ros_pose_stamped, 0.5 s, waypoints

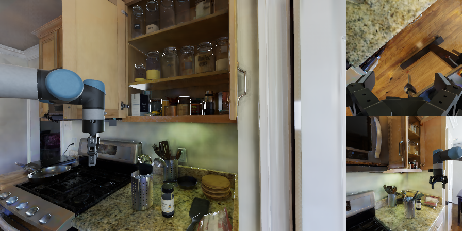R 328 2 348, -3 0 -100, -65 -76 2, 85. Camera -29 -500 518, 91 42 0, 42 -91 -1
pose: {position: {x: 0.3282, y: 0.0018, z: 0.3482}, orientation: {x: 0.938, y: -0.347, z: -0.013, w: 0.004}}
gripper: {position: 0.0849}

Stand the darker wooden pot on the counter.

pose: {position: {x: 0.3848, y: -0.0183, z: 0.3604}, orientation: {x: 0.942, y: -0.328, z: 0.064, w: 0.011}}
